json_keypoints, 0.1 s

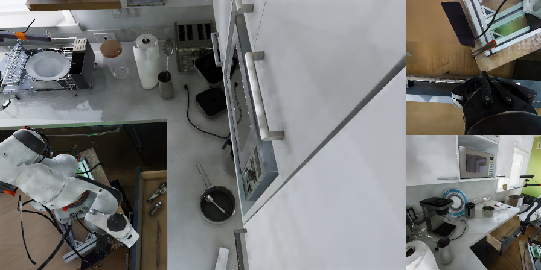R 118 -291 -72, -15 7 -99, 42 91 0, 0. Camera 358 -620 1315, 25 39 -89, 85 -52 1
{"arm": {"points": [137.0, -299.6, 46.7, 114.2, -300.1, -71.5, 122.7, -281.9, -71.5]}}

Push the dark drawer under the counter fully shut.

{"arm": {"points": [142.7, -302.0, 43.7, 119.5, -302.2, -74.4, 128.0, -284.0, -74.4]}}
